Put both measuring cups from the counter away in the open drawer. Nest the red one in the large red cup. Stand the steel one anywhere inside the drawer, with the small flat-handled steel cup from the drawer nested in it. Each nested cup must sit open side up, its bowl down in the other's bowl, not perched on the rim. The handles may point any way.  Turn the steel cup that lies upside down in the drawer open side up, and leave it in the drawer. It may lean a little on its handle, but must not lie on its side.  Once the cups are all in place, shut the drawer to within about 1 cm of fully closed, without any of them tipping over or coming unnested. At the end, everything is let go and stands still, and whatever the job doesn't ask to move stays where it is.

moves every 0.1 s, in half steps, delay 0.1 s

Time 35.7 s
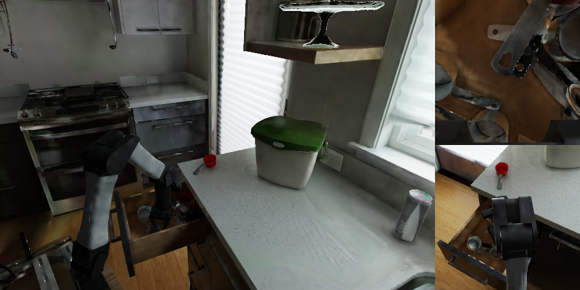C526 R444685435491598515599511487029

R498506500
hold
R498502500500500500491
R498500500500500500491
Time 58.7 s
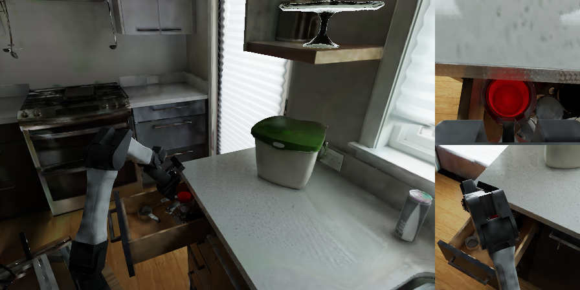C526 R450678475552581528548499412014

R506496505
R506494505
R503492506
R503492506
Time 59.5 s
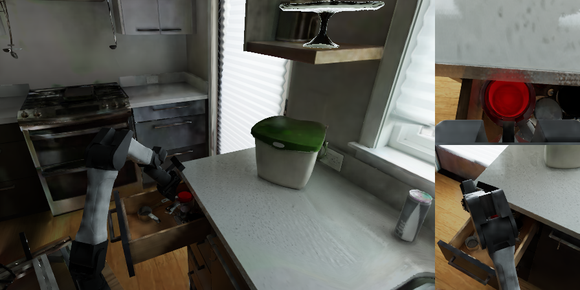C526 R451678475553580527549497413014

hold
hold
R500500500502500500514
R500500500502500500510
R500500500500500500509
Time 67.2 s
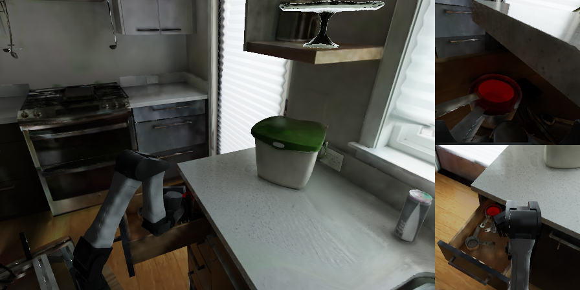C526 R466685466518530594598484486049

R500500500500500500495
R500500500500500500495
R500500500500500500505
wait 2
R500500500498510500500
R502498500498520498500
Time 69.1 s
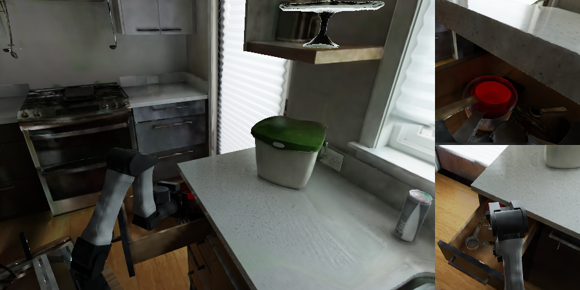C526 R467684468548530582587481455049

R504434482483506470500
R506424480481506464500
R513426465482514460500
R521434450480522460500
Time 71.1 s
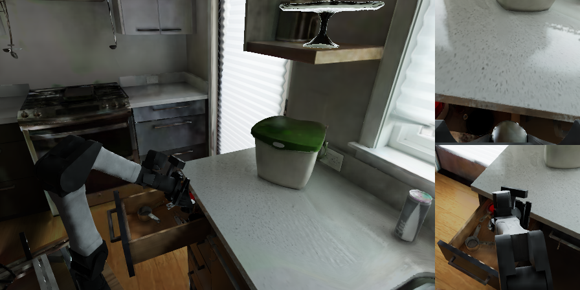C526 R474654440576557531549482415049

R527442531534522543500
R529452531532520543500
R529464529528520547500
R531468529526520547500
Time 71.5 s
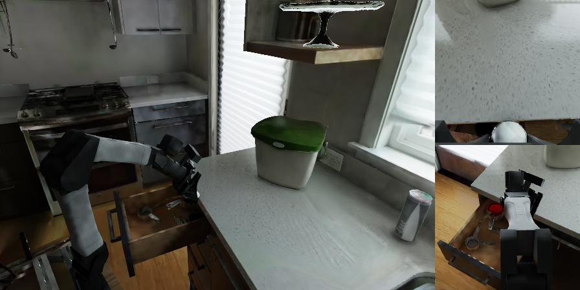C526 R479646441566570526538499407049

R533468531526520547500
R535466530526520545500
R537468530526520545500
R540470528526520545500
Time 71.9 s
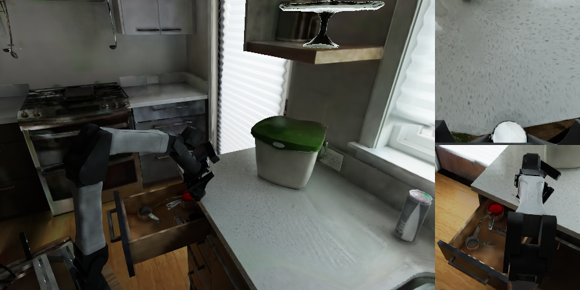C526 R484642442550584522523512403049

R541472528526520545500
R541474528526520545500
R534480525522518540500
R524486522521516536500
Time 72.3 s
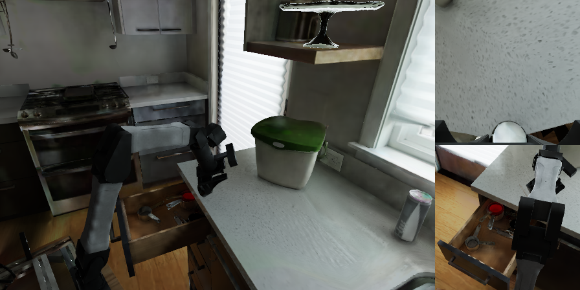C526 R492639443532592522507521402049

R516492520517512532500
R514492517515510528500
R525498516515514530500
R534502517517518536500
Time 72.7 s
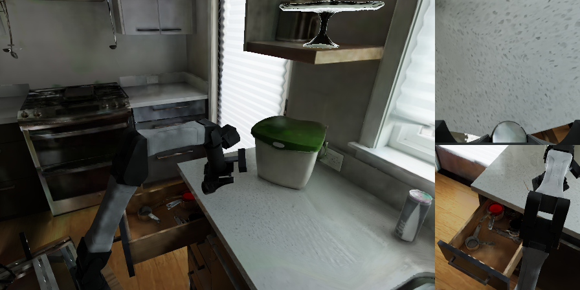C526 R494639444518596523496524403049

R531526517515514528500
R521548514515510515500
R503536510511504509500
R488522503507502511500
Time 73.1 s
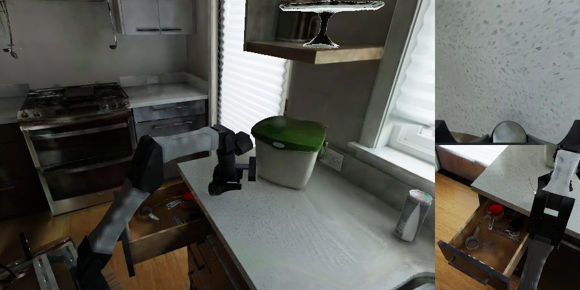C526 R500643446510596526487528405049

R490504501505502509500
R492502499503502506500
R494502499503502506500
R494502497503502506500
R494502497504502504523
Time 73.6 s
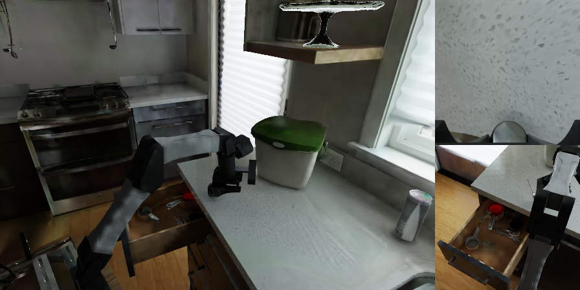C526 R499645447508596528486529405049

R496504496502500504523
R498498498502500500515
R502494500
R502494500
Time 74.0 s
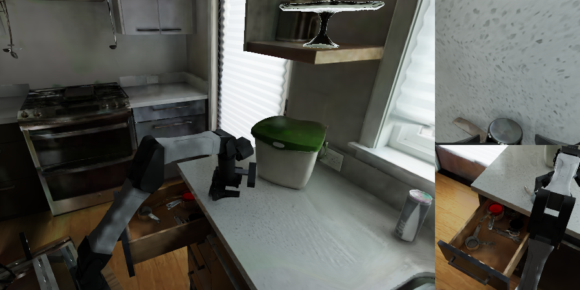C526 R498646446505596528484529406073

R502492498
R502492500
R502492500
R502470498495508485500
R502446498491514471500
R500440498484522462500
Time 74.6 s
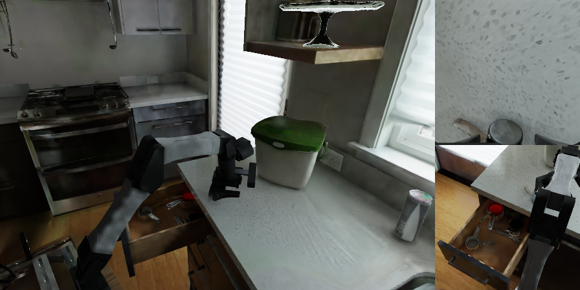C526 R499645446508596528483529406072

R498440500480524458500
R494462503478528460500
R496486500476530461500
R496498496473532463500
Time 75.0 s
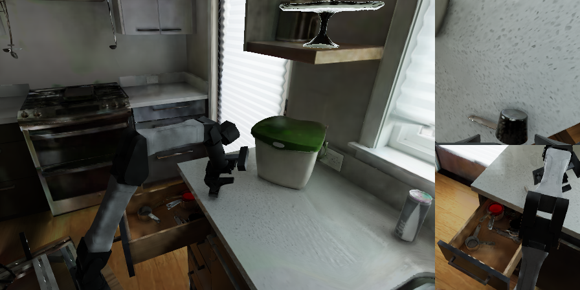C526 R498636447530593520480527406072

R497498494474534461500
R498498496476532461500
R500498496477530464500
R505500494481526470500
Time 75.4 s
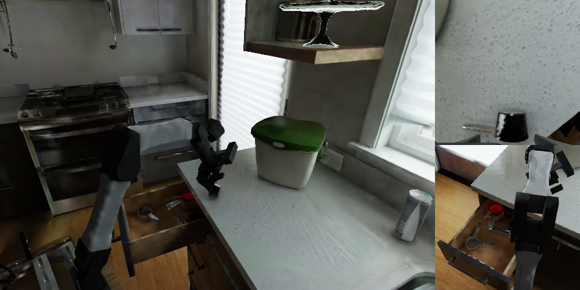C526 R495638449546589504472518406072

R504496496481526466500
R502492498480526462500
R500492500485520470500
R498492500483522468500
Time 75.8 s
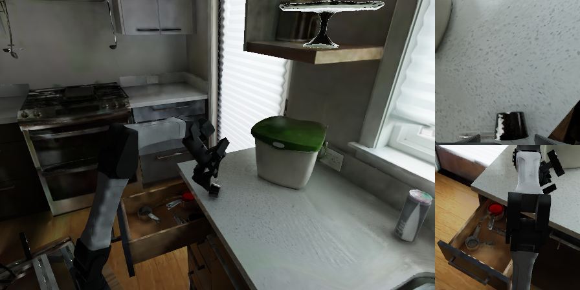C526 R495638449559580491465515407072

R498496498481524466500
R502500496483520472500
R506506505490514481500
R510512503491508489500
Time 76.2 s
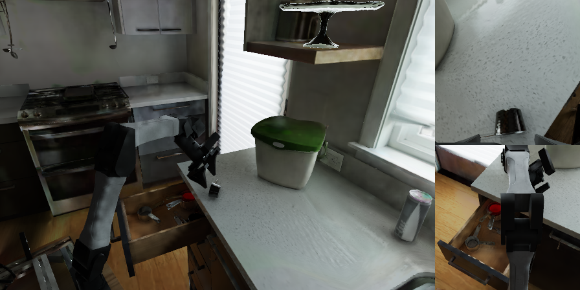C526 R493635449568571481459515410072

R510516505493506493500
R505518507492502497500
R505520507492502499500
R503514508
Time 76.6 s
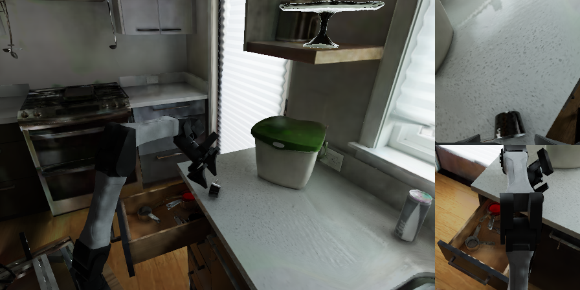C526 R494636448569568477457514411072

R503502508
R501492508
R499490506
R500496504
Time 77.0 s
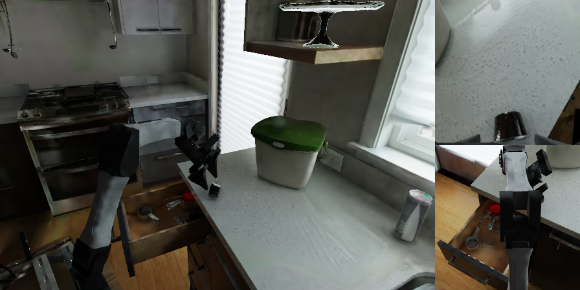C526 R494638449569568476457512411072

R500496502
hold
hold
hold
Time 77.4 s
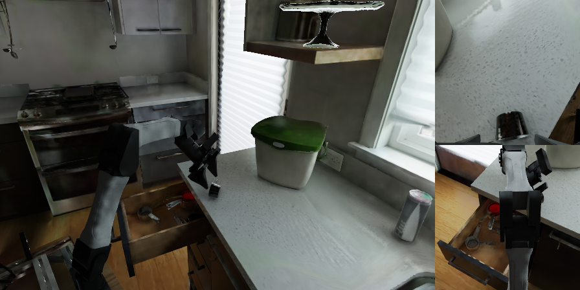C526 R495637449570568476457513411072

R504514496492492497500
R511526495486486495500
R511540487476480494500
R507548473464476495500
R507544471462474494500
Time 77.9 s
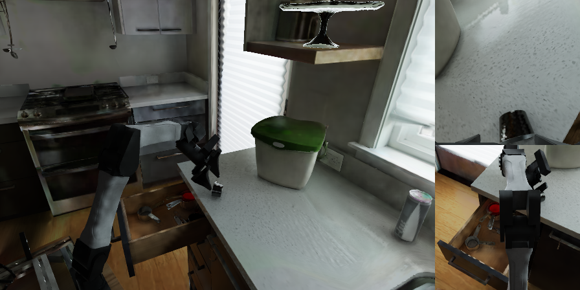C526 R498641452574564479462514408072

R505538468462474494500
R499522468470480497500
R493506469478488500500
R490496475484492500500
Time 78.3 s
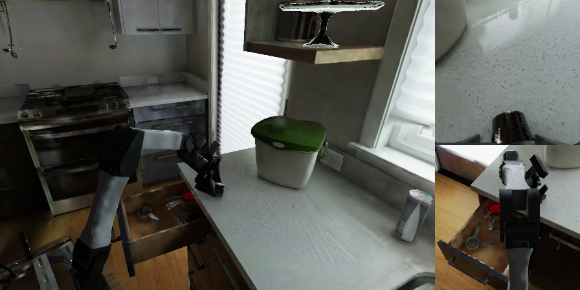C526 R500647451579558479472504404072

R488496479490494503500
R488496481492496503495
R488496481494496501495
R491498485496496502490
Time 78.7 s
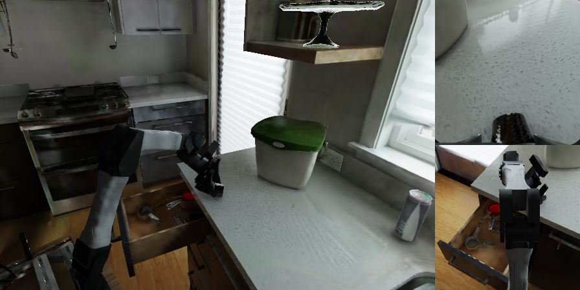C526 R500647449579557478474500404067

R495498491498498502490
R498498500500498502490
R498498502502500500490
R498498502502500500495
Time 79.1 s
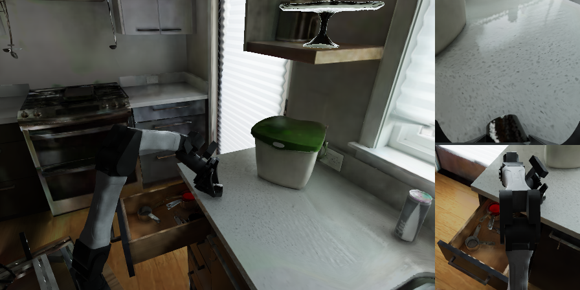C526 R499647447579557478475497403055

R498500502502500500490
R500500502502500500495
R500500502502500500495
R501464506500488504495
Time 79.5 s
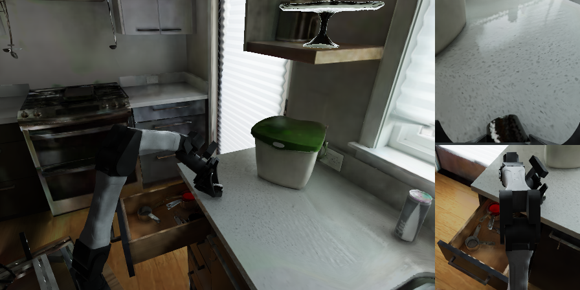C526 R499647447579557478475497403054

R505428511497474510505
R499416510491464513500
R499408514491458513500
R489420507489456515500
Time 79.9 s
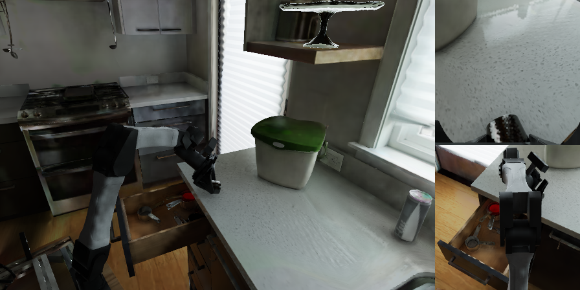C526 R496642448577562485488491401054

R478438500486456517500
R468458495484456519500
R462470494482456518500
R458488494482456520500
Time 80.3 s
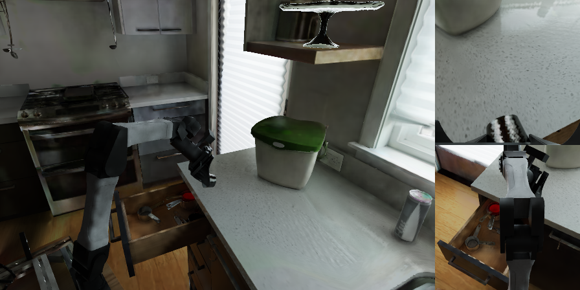C526 R491635446571570496512482402054

R457506490480456520500
R455524488478454522500
R453534485476452524500
R455536488476452524500
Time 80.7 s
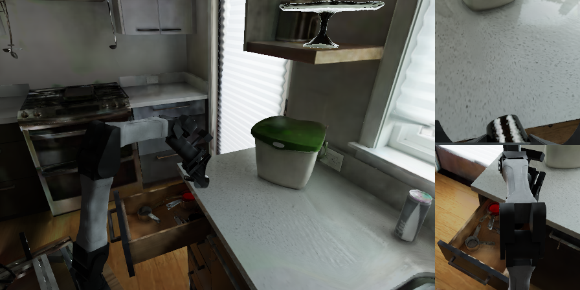C526 R484636444563578503535476409054

R455532490478454522500
R457532490480454522500
R459534490480454522500
R461538490480454522500
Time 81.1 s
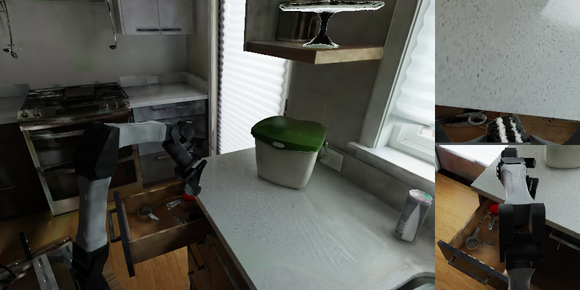C526 R476642441551586507557472423054

R461540490480452520500
R465540491482458518500
R471538493484464519500
R480530496487472515500
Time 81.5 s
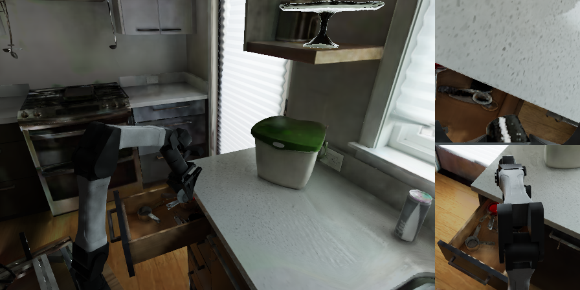C526 R470648439539592507576473441054

R484530496487476513500
R475542492483470514500
R467556489478464520500
R461564486476458524500
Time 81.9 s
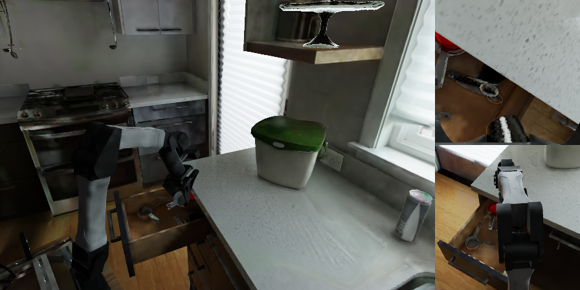C526 R466651438531595508585476453054

R463566486476456524500
R461572484473454526500
R460574482471454525500
R460574482471454527500
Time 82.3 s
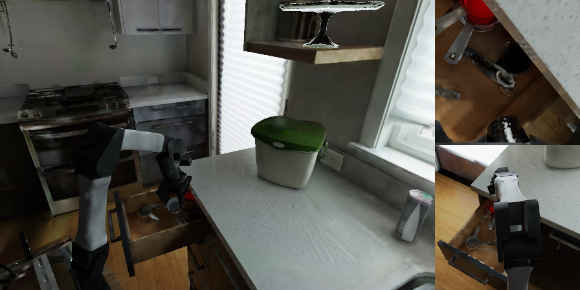C526 R460658436520598505595482475054

R462572482471454525500
R462578482473454526500
R464582482473456526500
R473568483480468520500
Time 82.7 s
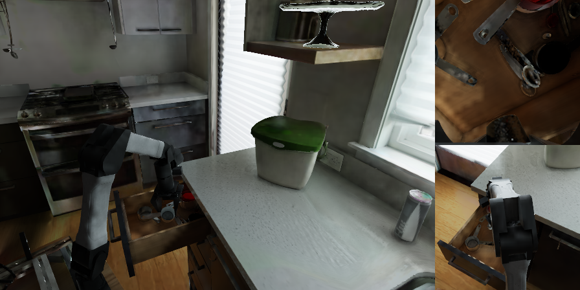C526 R453666433508600496600492499054

R487566491485480513500
R496562496491488507500
R498562498491492505500
R497558490489494505500
